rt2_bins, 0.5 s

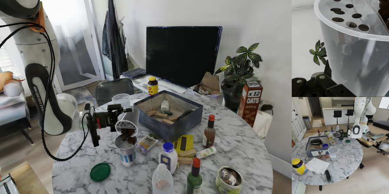R 525 29 174, 76 -65 -7, 3 14 -99, 77. Camera 136 -418 574, 66 59 -46, 64 -77 -7

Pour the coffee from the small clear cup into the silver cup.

0 120 123 135 141 106 126 34
